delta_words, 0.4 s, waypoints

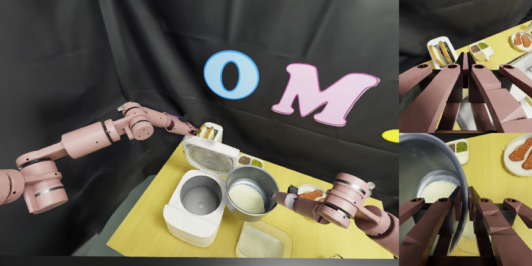R 292 683 330, 3 85 53, 88 23 -41, 10. L -6 577 583, 57 68 45, 62 0 -79, 0. Base. Camera 975, 0 71 70, 100 0 0

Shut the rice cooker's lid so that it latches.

R right 20 away 5 tipnear 1 close 10 L near 20 tipaway 0 B500500499
